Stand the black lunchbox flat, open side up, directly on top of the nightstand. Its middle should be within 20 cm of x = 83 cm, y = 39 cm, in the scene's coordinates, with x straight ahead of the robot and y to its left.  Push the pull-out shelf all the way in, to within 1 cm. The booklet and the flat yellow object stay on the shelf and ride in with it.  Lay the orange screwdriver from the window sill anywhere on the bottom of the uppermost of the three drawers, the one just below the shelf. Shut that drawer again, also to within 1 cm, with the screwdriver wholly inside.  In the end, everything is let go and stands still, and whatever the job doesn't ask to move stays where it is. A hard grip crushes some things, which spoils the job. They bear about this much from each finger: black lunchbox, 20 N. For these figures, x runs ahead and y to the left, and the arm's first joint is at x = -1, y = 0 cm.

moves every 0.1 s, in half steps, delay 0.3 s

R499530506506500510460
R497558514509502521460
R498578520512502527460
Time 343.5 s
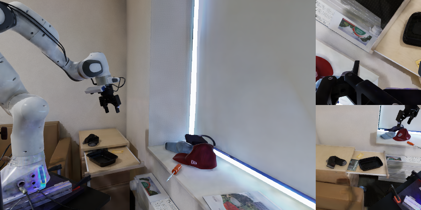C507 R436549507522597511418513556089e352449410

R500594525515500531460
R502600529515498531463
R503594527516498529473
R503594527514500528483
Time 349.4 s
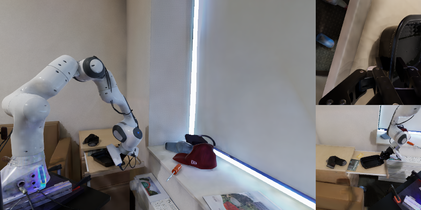C507 R428638535449574544445433549029e407486486

R506506497497500494484
R504506497497500496484
R504504497497500496486
R498502499
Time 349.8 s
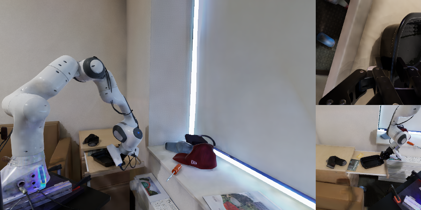C507 R428638535449574544444433549028e408486486

hold
hold
hold
hold
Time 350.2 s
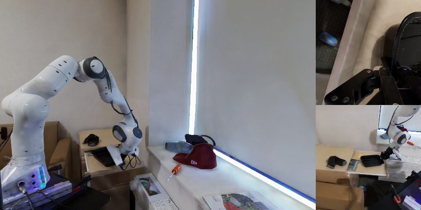C507 R429639535451576543443434550013e407486486

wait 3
R499494497
R499488497
R499464497
R499442497
R499412497
R497390496
R496368495
R492356493
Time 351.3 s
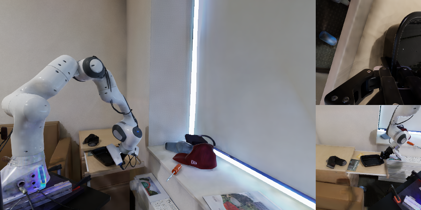C507 R429637536451576544443435549013e406484485

R489386491
R486420488
R483454486498500508500
R484476484496500507500
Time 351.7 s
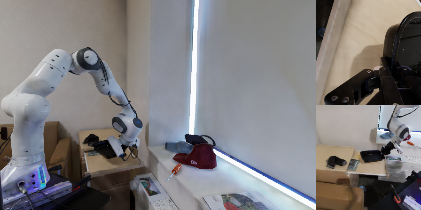C507 R431623537453576544441436549013e402475480

R488486489497500505500
R495490497
R498490503
R502494505
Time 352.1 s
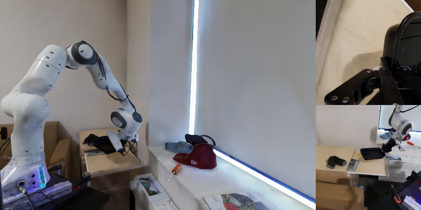C507 R429617535452576543443435550013e399470476

R503496504
R503500502
hold
hold
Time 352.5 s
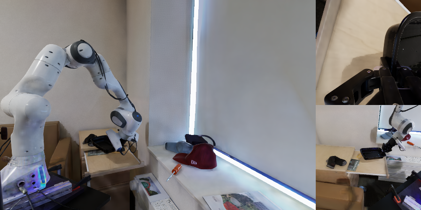C507 R428615535451576543443435550013e399469476

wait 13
R494502531500502500500
R487504559500504500500
R480504585498506499500
R474508603497510498500
R474512607496512495500
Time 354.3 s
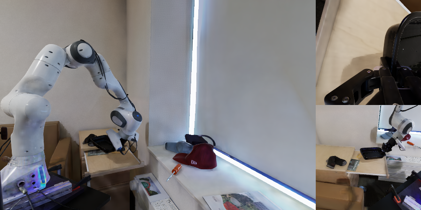C507 R428615536451576543443435550013e399469476

R477516606496512495500
R479518603496514495500
R483518603496514495500
R484518601496514495500
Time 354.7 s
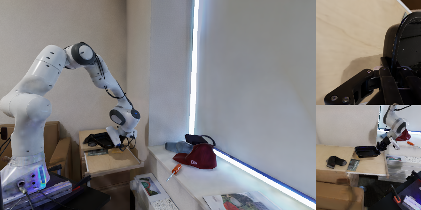C507 R424614549451576544444434551013e396470479

R485516604496514495500
R484516606496516495500
R484516606496516495500
R482516605497516496500
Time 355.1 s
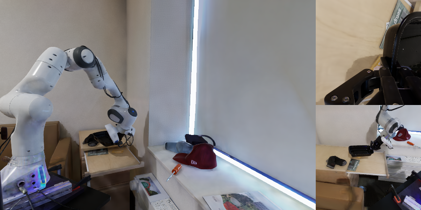C507 R420614563454577544445436554013e394473484

R482516605497514496500
R482518605497514496500
R483518608497516496500
R483518608496516495500
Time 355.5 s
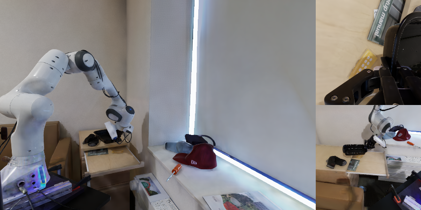C507 R416614577456578545447437557013e391477489

R481518607496514495500
R481518607496514495500
R481518607497514494500
R484520606497514494500
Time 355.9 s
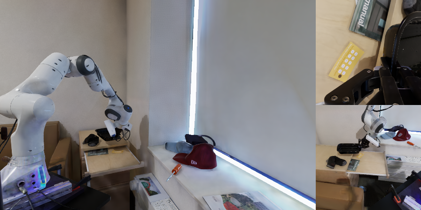C507 R413615591459578547450438560013e389482493

R484520606497512494500
R483520608496512495500
R485520604497512496500
R486532598498512495500
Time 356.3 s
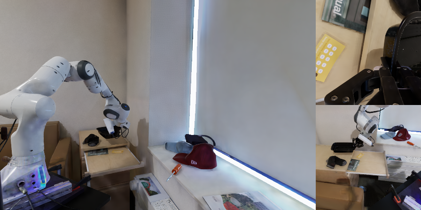C507 R409615606462579548452439563013e386488498

R489544593498512495500
R496564569498510495500
R501578547498508495500
R507578529500508496500
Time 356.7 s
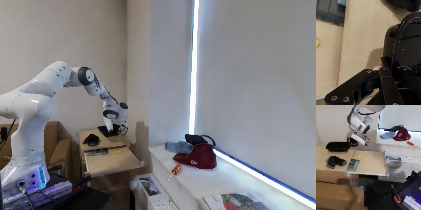C507 R405616619464580548453440565013e384496503

R510570519499506497500
R508554518501506498500
R506540517501506498500
R507524516503506499500
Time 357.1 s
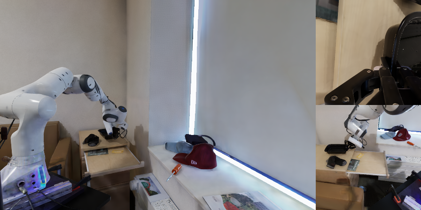C507 R404626624466581547454442567013e383507507

R506516515503506499500
R507510513503506499521
R505506512503506499521
R505502507503506499518
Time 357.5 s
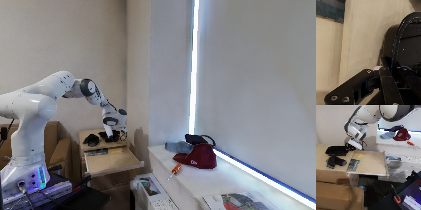C507 R404631625466581547453442567013e383511508

R506500506503506499509
R512484491
R517468478
R521448466
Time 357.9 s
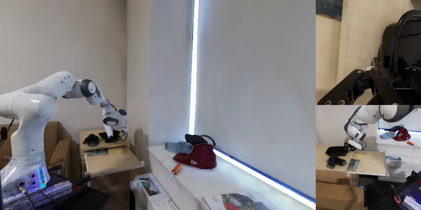C507 R405630626466581548453442567034e384512508

R520432456
R517416436
R513410420
R511424398
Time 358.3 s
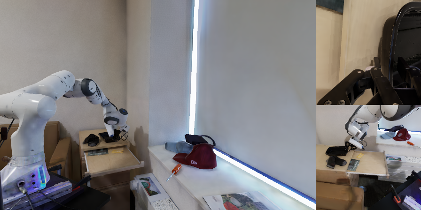C507 R408627625468581549455441567034e385509507

R506442387
R503460385
R493474407
R489478418
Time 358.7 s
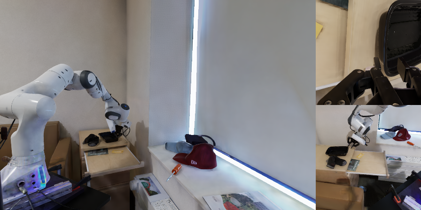C507 R414617619469581550455441568034e386498503

R489478430
R490480437
R493478443
R492480449
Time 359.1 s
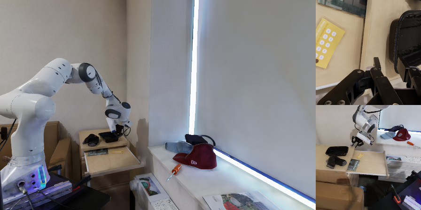C507 R416614608468582548455442568034e388489499

R492480457
R490482460
R491482463
R491484463
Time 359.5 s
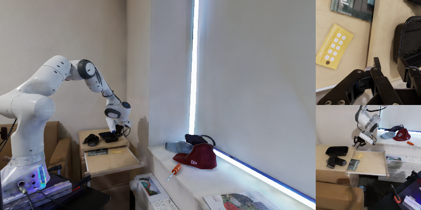C507 R417613602468582548455442568034e388486496

R492484466
R491484472
R489486478
R489486482
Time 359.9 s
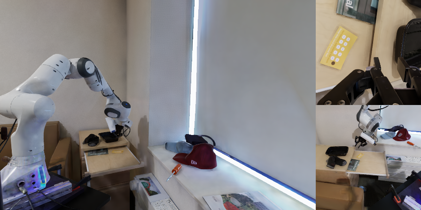C507 R417613599468582548455442568034e388484495

R488488484
R488488484
R492490486
R497492489
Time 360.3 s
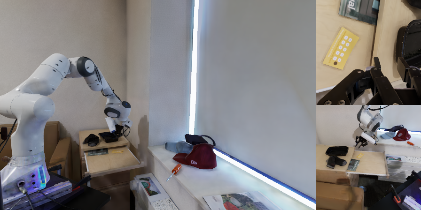C507 R417612598468582548455442568034e388482494

R498494495
R501498498
hold
R503504504
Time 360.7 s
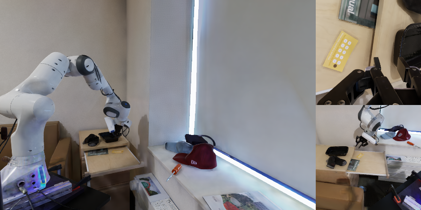C507 R416611596467581549455441567034e388481493

R503506504
R503504504
R503504504
R503504504
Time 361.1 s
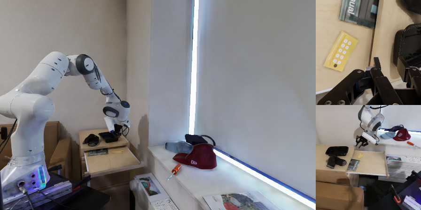C507 R416610596467581549455441567034e388480492

R503504504
R503504504
R503504504
R503504504
R503504504
R503504504
R503504504
R503502504
R503502504
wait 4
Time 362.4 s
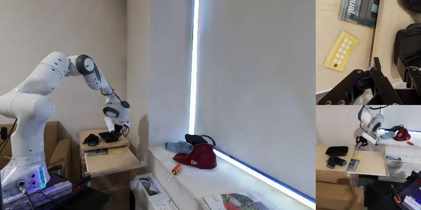C507 R416611596467581549455441567034e388480493

R507506472499502502466
R514512442501502503466
R520516419502504501469
R522518400503502502479
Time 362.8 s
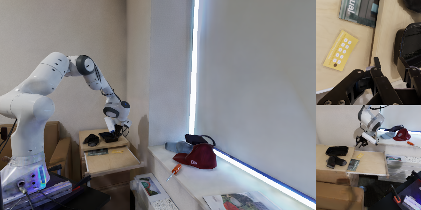C507 R416611596468581549455441567031e389480492

R518510391503502502489
R510502393
R503496392505500503500
R500494394507500504500
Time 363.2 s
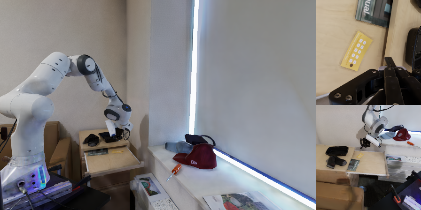C507 R421616587469581550457441568000e391480491

R499492396507500504500
R500492394508500507500
R499492396508500507500
R497492400509500508500
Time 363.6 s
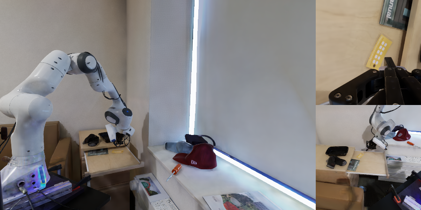C507 R426620573470580551458440569000e395477487

R497492400509500508500
R499492401509500508500
R499490403509500505500
R502490402510500506500
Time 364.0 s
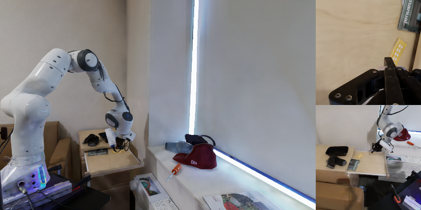C507 R430623558470579553460439569000e399475483

R502490402510500506500
R503490405510500506500
R504490403510502506500
R505490406510502506500
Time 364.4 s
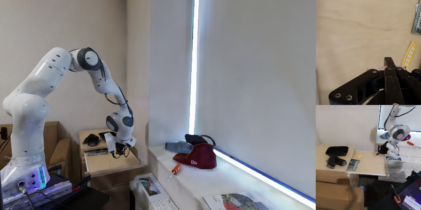C507 R432626545470578554462438568000e403474479

R504490408510502506500
R505494409511502504500
R507498410511502504500
R506500416511502504500
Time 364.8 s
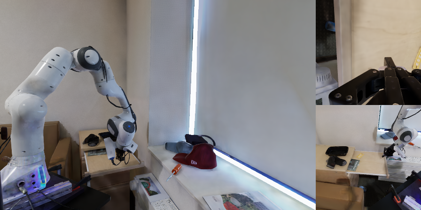C507 R436629531470577556464436568000e407474475

R509510418510502506500
R511520419510500506500
R512524426509500505500
R512534429509498505500
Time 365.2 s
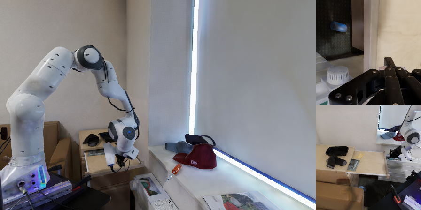C507 R440631518471575559466434567000e412474471

R515542433510498506500
R511534451509496505500
R507544472509496505500
R499552490509496505500
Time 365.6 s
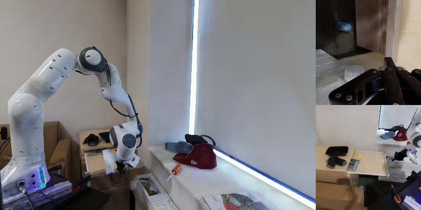C507 R443636507472574561468433567000e417478468

R486552517510496506500
R477550537510496506500
R468532560510498506500
R465516574511498504500
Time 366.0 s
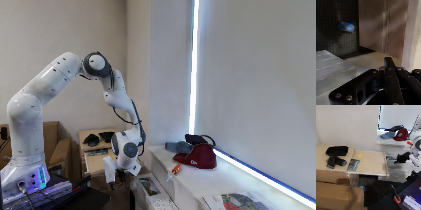C507 R445643501471573562469431566000e423484468

R463502582510498503500
R462496584508500502500
R458494587506500501500
R456496587504500500500
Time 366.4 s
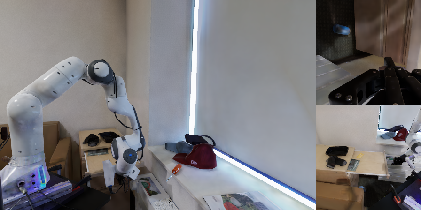C507 R441648508468570565471428563000e425490471

R463500566
R459498573503498502500
R454498582
R455498580505498503500
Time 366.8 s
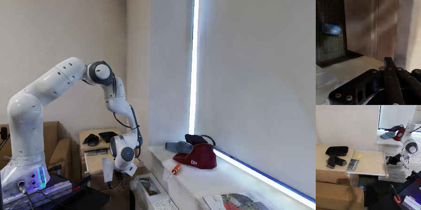C507 R436648520468567567471426561000e423491474

R452496590
R449496595
R448496597
R446496600503500504500
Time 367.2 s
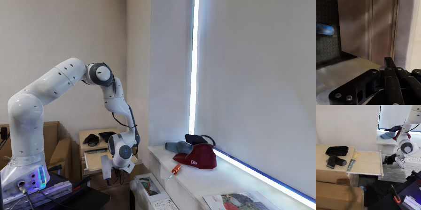C507 R431648530468566568471425559000e421492477

R445496602504500505500
R446494600503500506500
R446494600503500506500
R445494602503500506500
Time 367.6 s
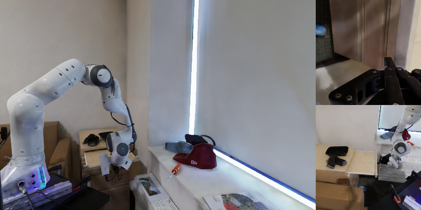C507 R425649542468565569470424558000e418493481

R446494600503502506500
R444494604503502506500
R444492604503502506500
R447492603503500506500
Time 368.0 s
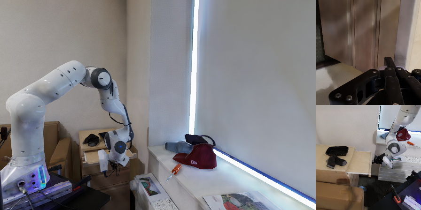C507 R419649555467564570471423557000e415496486

R446492605504500505500
R445492607
R446494605
R445492607
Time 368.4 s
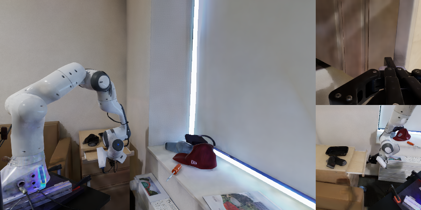C507 R413649568467562571472422556000e412499490

R445492607
R458492582
R462492572
R468494565
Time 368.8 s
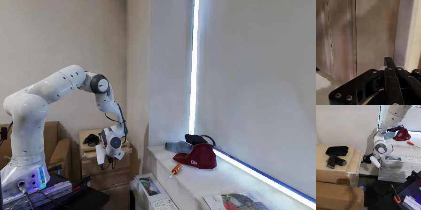C507 R406649580467562571472421555000e408502495

R473494556
R476496551
R480496544
R481494538
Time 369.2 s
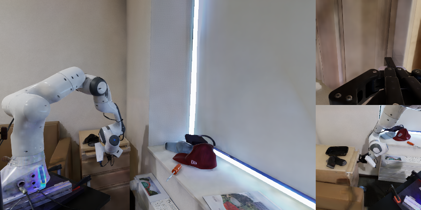C507 R402649590466561571472421555000e404505498

R484494532
R486494529
R487494527
R487494527
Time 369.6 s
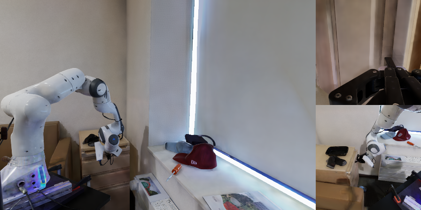C507 R400649594466561571472421554000e403507499

R486494529
R484494528
R485494526
R486494524
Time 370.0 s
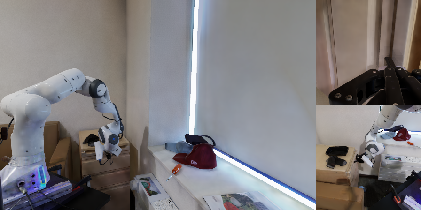C507 R399649596466561571472421554000e402508500

R488494521
R487494518
R498494495
R507494476
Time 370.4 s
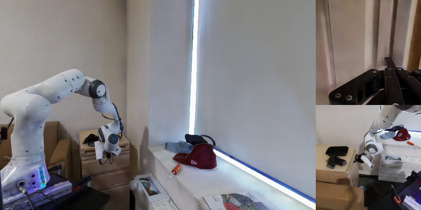C507 R398649597466561571472421555000e402508500

R513494464
R516492456516500512540
R518490452531500518540
R516486456546500524540
R516490459553500525540
R509490471555500524540
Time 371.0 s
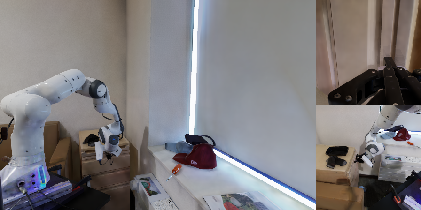C507 R400649595465559573475419553007e404509499

R501490482555500524540
R488490498555498524540
R482490511554496521539
R483492514543496517530
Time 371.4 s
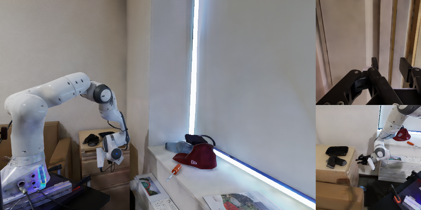C507 R403648591460536584486407533045e413515494

R485494515536496513520
R487492515533498511511
R487488515534498512500
R488488514534498512500
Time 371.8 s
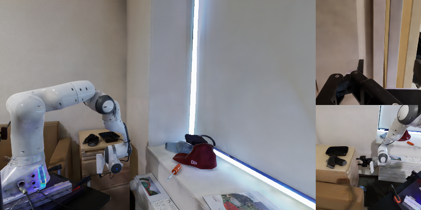C507 R401648592458512590497401512083e419528491

R491490504526498507500
R495492497519498504500
R497490494512496502500
R497486494511496501500
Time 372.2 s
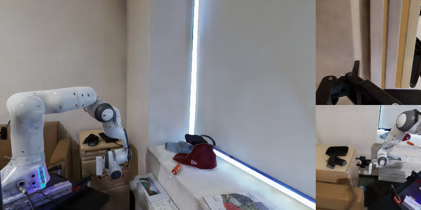C507 R400648595458498591502400499089e419538490

R496484491509496500500
R494484490508496502500
R495488488506498501500
R496492491
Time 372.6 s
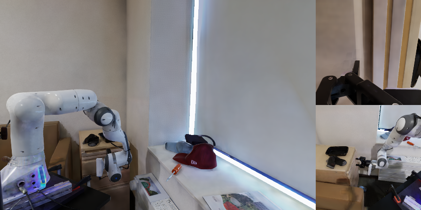C507 R400648596458495591503400496089e419542489

R497496494
R496498495
R497498498
R497498498
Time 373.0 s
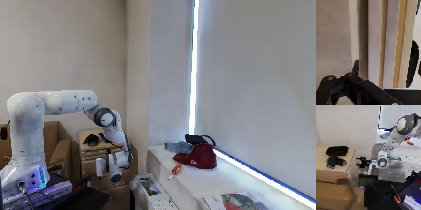C507 R400647595457492590504400493089e420542489

hold
hold
hold
R494496515
